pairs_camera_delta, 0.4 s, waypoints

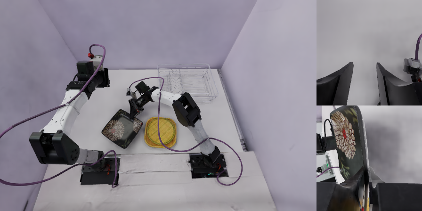R -174 71 870, -78 58 25, 30 0 95, 6. L -309 -143 785, 2 -43 90, 100 4 0, 40. Camera 852, 2 -52 -85

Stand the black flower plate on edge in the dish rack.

R: position x=+94 y=-89 z=-65 rotation rx=+28.7 ry=+4.4 rz=-9.0 grip=-6 | L: position x=+0 y=+0 z=+0 grip=+1
